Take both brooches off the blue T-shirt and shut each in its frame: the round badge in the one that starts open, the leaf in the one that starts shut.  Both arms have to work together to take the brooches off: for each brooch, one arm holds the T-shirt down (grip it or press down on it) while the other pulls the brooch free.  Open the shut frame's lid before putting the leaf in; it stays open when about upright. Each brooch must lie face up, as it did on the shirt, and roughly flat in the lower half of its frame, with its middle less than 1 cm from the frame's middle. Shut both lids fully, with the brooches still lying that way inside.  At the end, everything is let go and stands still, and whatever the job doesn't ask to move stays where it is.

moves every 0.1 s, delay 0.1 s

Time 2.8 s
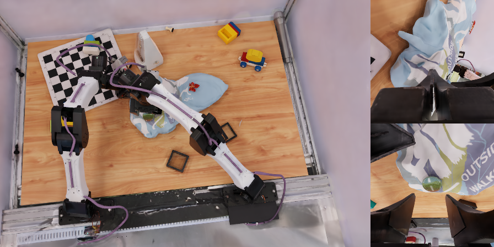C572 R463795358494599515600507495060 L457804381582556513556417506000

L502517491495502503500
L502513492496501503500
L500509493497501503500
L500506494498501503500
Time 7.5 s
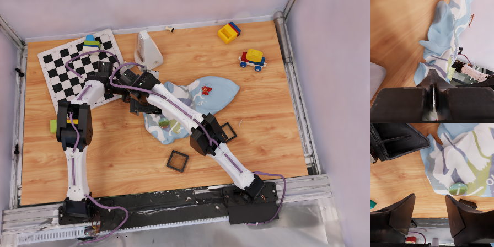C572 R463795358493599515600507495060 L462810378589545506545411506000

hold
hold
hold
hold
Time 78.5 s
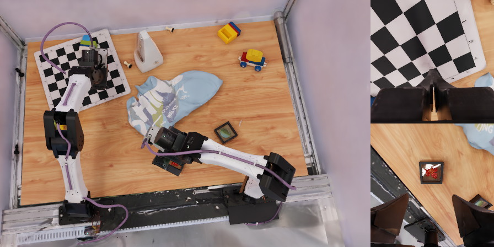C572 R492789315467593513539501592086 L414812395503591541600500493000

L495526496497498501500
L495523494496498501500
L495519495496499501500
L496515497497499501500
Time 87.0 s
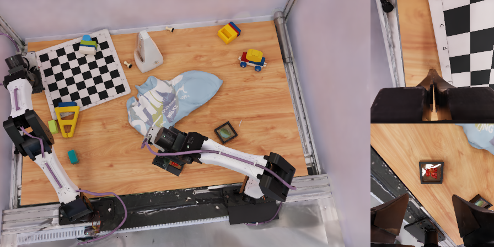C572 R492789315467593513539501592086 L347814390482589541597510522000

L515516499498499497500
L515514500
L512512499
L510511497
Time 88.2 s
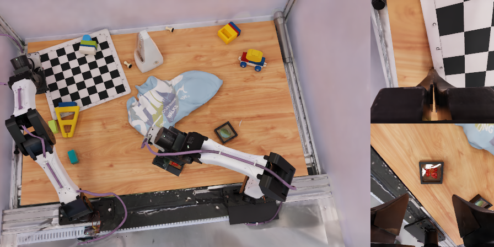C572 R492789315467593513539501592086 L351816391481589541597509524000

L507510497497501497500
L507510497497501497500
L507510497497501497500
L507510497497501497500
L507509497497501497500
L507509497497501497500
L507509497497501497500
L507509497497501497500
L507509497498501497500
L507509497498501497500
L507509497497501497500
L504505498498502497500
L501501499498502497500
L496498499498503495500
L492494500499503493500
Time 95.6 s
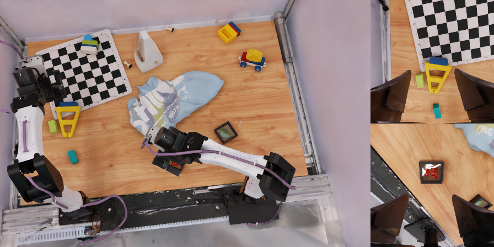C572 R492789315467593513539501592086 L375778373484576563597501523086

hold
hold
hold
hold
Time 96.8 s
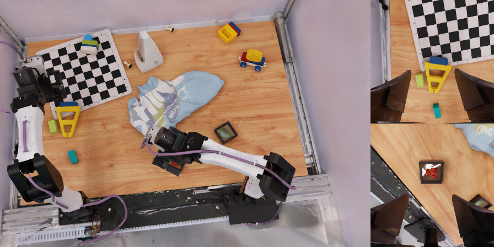C572 R492789315467593513539501592086 L375778373485576563597501523086

done
